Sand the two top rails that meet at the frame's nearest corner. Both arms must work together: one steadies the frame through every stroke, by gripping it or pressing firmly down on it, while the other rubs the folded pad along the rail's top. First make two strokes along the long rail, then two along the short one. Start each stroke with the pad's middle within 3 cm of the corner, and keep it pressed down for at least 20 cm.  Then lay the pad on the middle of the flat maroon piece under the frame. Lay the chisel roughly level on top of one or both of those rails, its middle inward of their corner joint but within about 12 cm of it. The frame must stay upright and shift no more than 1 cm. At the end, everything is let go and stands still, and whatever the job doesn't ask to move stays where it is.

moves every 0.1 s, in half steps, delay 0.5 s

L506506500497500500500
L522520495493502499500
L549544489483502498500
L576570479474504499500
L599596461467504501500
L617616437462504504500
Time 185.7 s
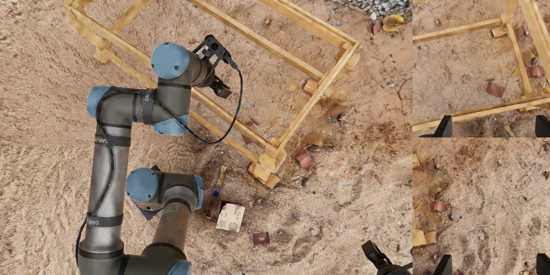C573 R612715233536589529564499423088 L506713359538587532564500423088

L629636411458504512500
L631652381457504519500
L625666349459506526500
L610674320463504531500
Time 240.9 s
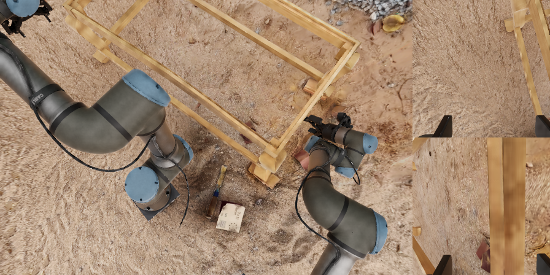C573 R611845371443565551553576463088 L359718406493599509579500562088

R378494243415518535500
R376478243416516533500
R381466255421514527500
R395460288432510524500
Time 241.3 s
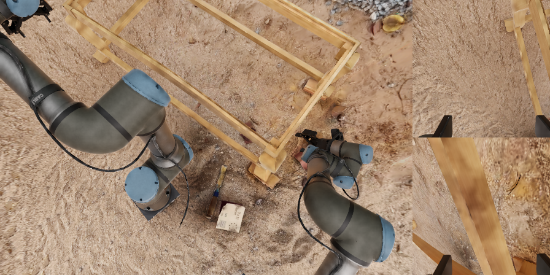C573 R600851345435569532536565433088 L359718406493599509579500562088

R417462333447506518500
R448472398467504511500
R478488455486502504500
R496498489
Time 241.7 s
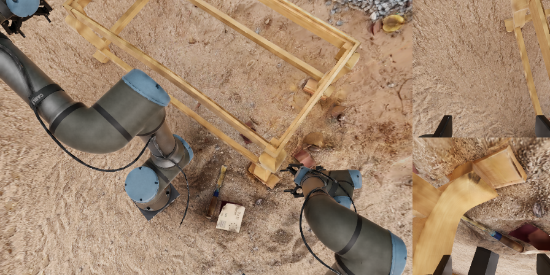C573 R578850299422562504517526405088 L359718406493599509579500562088

hold
hold
hold
hold
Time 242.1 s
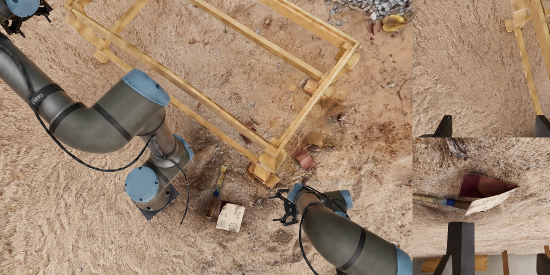C573 R564844271416553489511498401088 L359718406493599509579500562088

R490500497500494497500
R468500488501480490500
R440500475503460481500
R421502463506442471500
R416502454512428465500
R421502451515420461500
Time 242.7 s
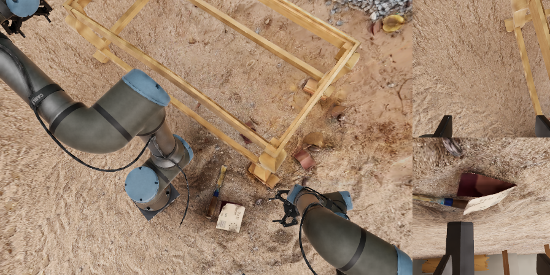C573 R564844270416553489511497401088 L359718406493599509579500562088

R433500453520418459500
R447498460522420459500
R459494470524428463500
R472492481525438468500
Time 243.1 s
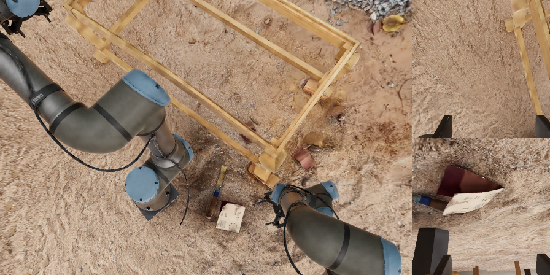C573 R553844265429564469537496407088 L359718406493599509579500562088

R481492492521452476500
R489494498515470486500
R496496502507488495500
hold
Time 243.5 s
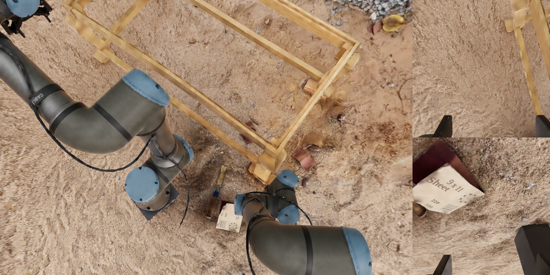C573 R541844257470582452577491436088 L359718406493599509579500562088

hold
hold
hold
R493506515500498500500
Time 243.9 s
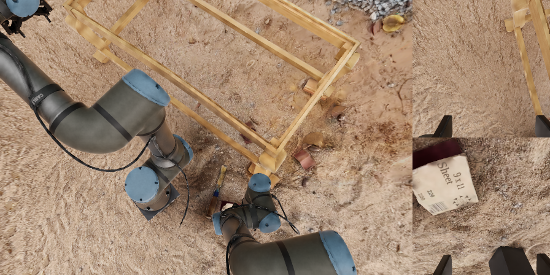C573 R538843255495590457590486458088 L359718406493599509579500562088

R473522550499496504500
R445548598497492510500
R421578632494490516500
R406602646493488518500
R401618639493488518500
R408620619494488516500
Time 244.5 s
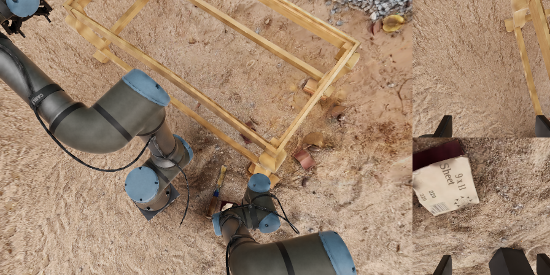C573 R537843257495590457590486459088 L359718406493599509579500562088

R424608588494490513500
R452574553495494509500
R478536523
R493510505
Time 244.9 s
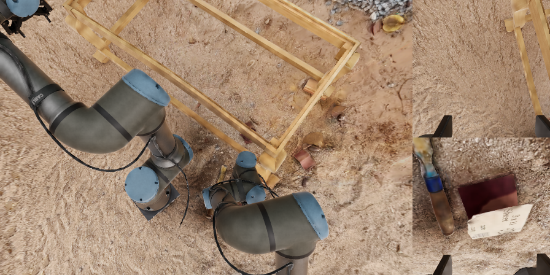C573 R523858280489588454594494465088 L359718406493599509579500562088

hold
hold
hold
hold
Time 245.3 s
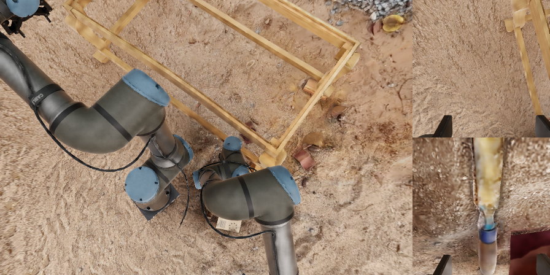C573 R510875296485586451596500471088 L359718406493599509579500562088

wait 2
R498506490500500500460
R494514482500500500460
R496514480500500500460
R494516482500500500465
R496518480500500500481
R496518480500500500490
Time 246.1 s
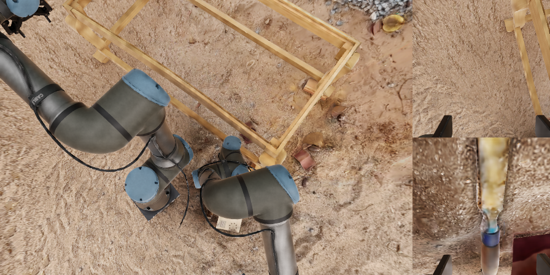C573 R510875296485586450596500471088 L359718406493599509579500562088

R496518480
R494518482
R496516483
R498516487
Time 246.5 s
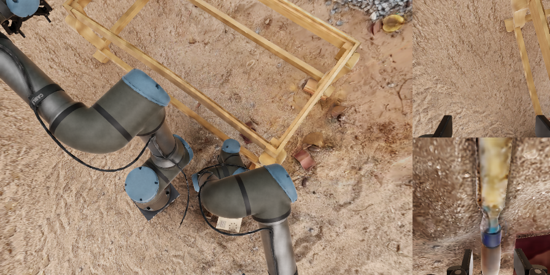C573 R509878293485586451596500471043 L359718406493599509579500562088

R498518487
R496516489
R498512490
R499512492
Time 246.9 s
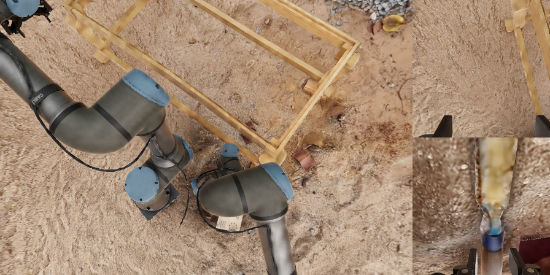C573 R508881290485586451596500471037 L359718406493599509579500562088

R499510492
R500508494
R500502497500500500463
R501502498500500500463
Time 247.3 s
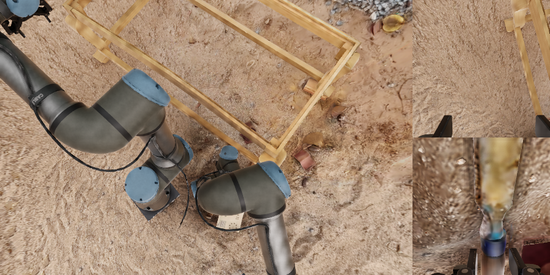C573 R507884288485586451596500471037 L359718406493599509579500562088

R500500500500500500463
R500498500500500500475
R500494500500500500475
R500490500500500500475
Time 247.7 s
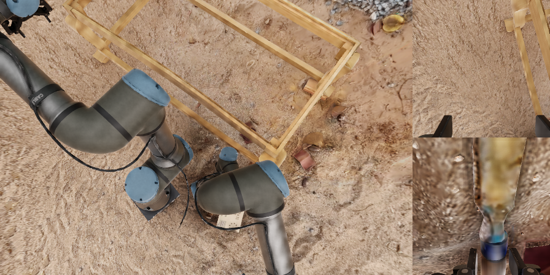C573 R507886287485586451596500471037 L359718406493599509579500562088

R497480500
R495472503
R492468503
R490468505
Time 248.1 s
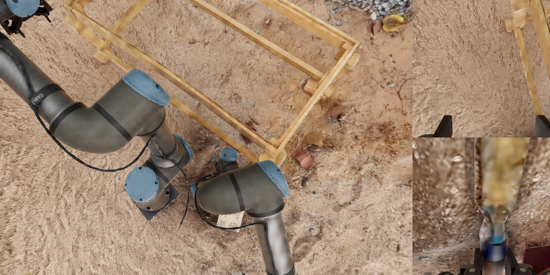C573 R507886287485586451596500471026 L359718406493599509579500562088

R492480503
R496490502
hold
hold
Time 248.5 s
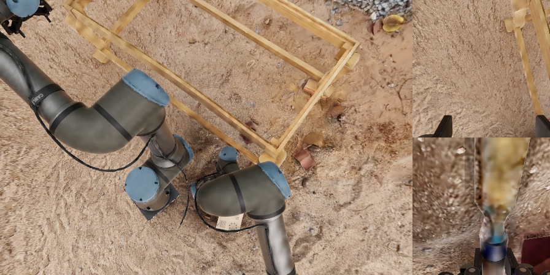C573 R506882287485586450596500471026 L359718406493599509579500562088

hold
hold
R498488506
R493458520504504498490
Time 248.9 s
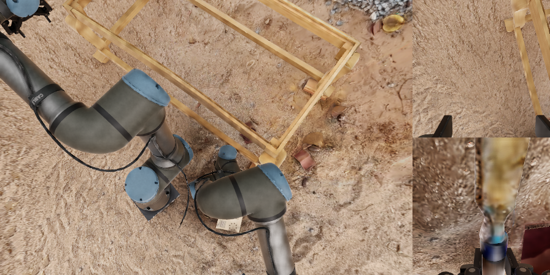C573 R505879287485586450596500471026 L359718406493599509579500562088

R490412539507510498490
R488366553510516498490
R489330556511520499490
R491302553514524499490
R496282541516528500490
R503270527516528500490
R510270506516528500490
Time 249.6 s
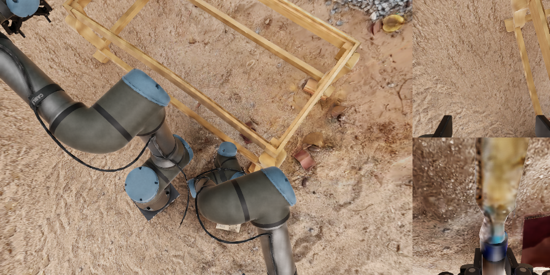C573 R504869291484587454594500467026 L359718406493599509579500562088

R515280489516528500490
R519300472514528502490
R520326462511524502490
R520358459509520502490
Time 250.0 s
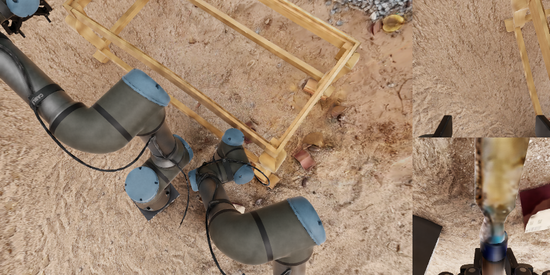C573 R502838300479590463589503455026 L359718406493599509579500562088

R517394465506514502490
R512436476504510501490
R506474490
R501494496
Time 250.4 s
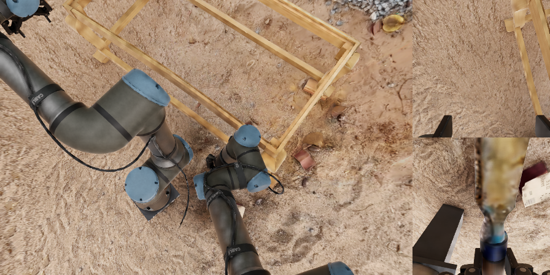C573 R505793298472593478579509439026 L359718406493599509579500562088

hold
hold
hold
hold
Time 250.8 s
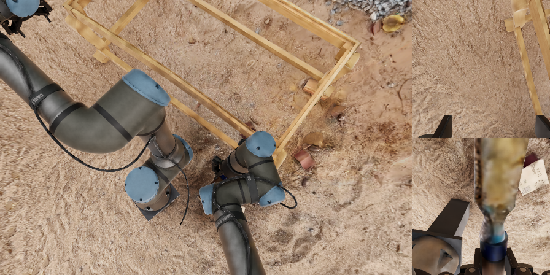C573 R508775292469594484573512433026 L359718406493599509579500562088

R508496515499506502490
R525484553495520503490
R556470606491540508490
R591460649485556511490
R625462668484568513490
R650466666481570513490
R661478644484566513490
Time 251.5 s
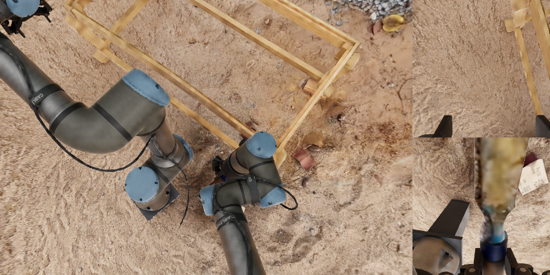C573 R508775292469594484572512432026 L359718406493599509579500562088

R647486611487552512490
R603496567491534508490
R548498530496516505490
R512500508
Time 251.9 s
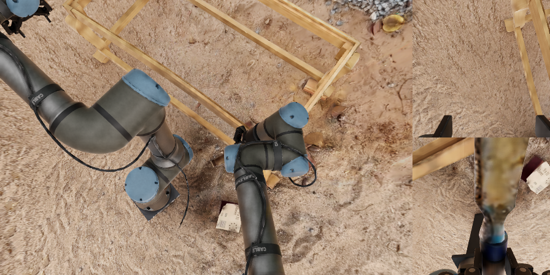C573 R522768316459591488547510412026 L359718406493599509579500562088

hold
hold
hold
R500510500
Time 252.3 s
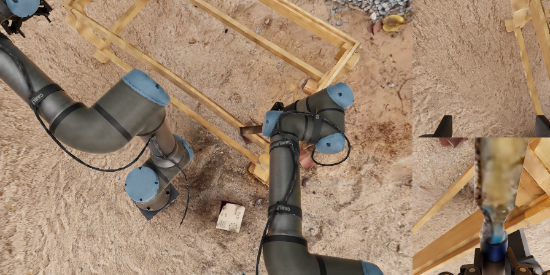C573 R549765338450587496513503401026 L359718406493599509579500562088

R499522502
R499520502
R499522502
R500524500
R500524500
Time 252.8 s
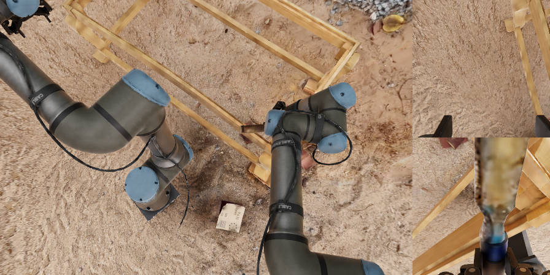C573 R550765338450586497511503401026 L359718406493599509579500562088

R500522500
R499520502
R498516499
R498510499
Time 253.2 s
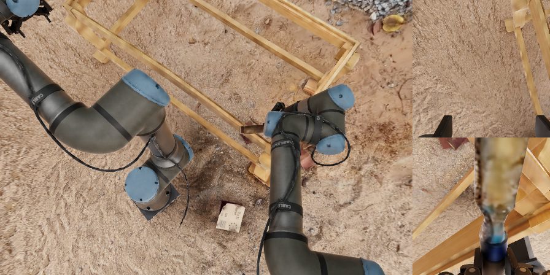C573 R550768339450586498511504401026 L359718406493599509579500562088

R498508499
R499506502
R499506502
R500506500498500499514
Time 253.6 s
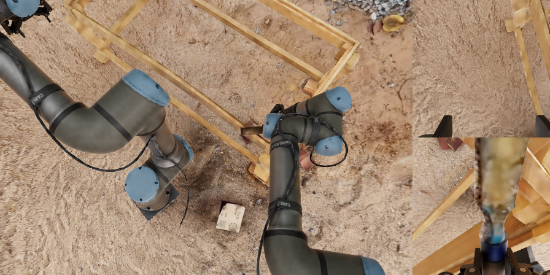C573 R550772339450586498511503401026 L359718406493599509579500562088

R500504500498500499514
R500502500500498500531
R499500502500498500526
R499494502500500500530
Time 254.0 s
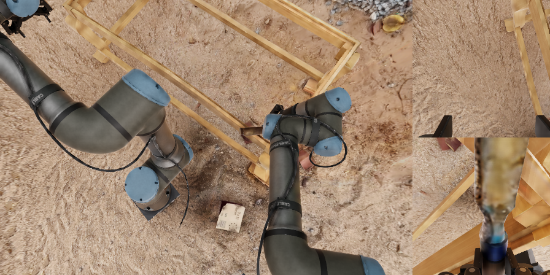C573 R550773339450586498511503401026 L359718406493599509579500562088

R500488500500502500522
R500478500500500500530
R500470500500500500523
R502466501500500500517
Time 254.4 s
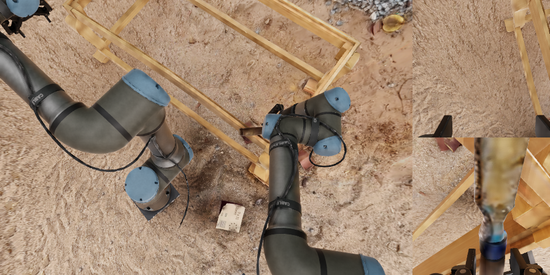C573 R550773339450586497511503401040 L359718406493599509579500562088

R501466498500500500507
R500476500
R501488498
R502496501
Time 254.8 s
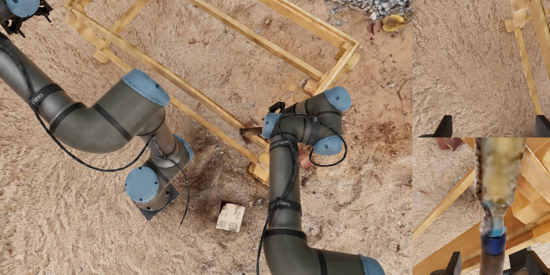C573 R550772339450586497511503401071 L359718406493599509579500562088

hold
hold
hold
hold
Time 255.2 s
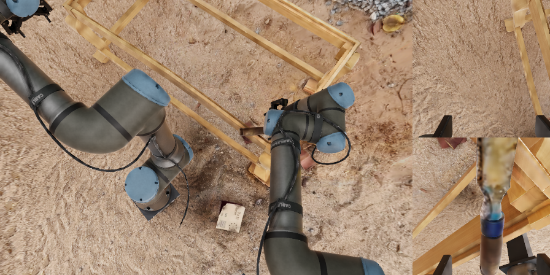C573 R550767339450586496511502401088 L359718406493599509579500562088

R512484489
R541446464
R574402429
R589374403
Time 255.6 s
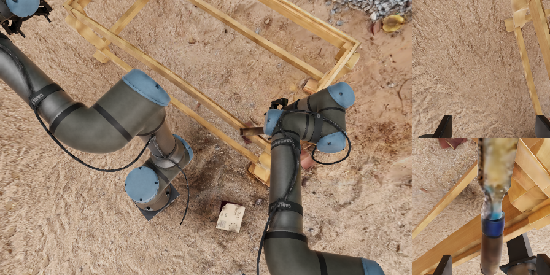C573 R550767339450586497511502401088 L359718406493599509579500562088

R579380399
R552414424
R524460463
R506490490
hold
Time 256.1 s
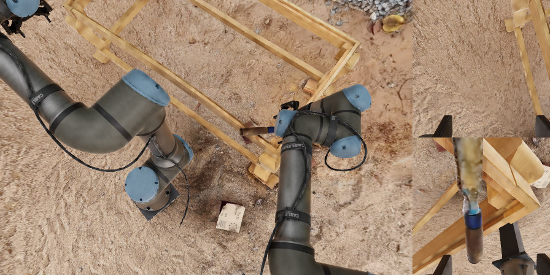C573 R558755330450586496511502401088 L359718406493599509579500562088

hold
hold
hold
hold
